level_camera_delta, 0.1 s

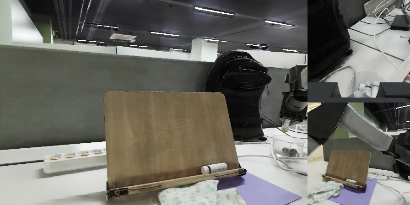R 510 140 760, 38 42 82, 87 14 -47, 17. Camera 281, 0 10 99, 100 -3 0

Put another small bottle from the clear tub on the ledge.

R462483457498475494486
